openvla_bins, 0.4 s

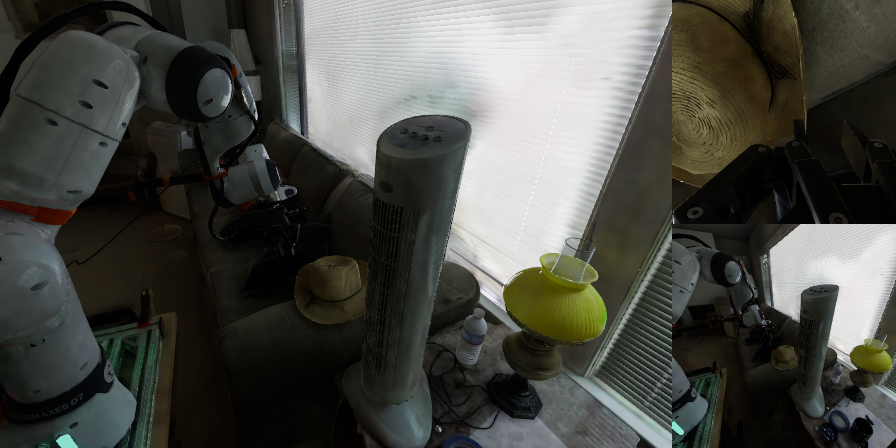R -157 89 1060, 25 89 39, -95 15 25, 33. Camera 856, 2 -88 -47

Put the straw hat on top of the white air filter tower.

128 130 136 128 128 127 98
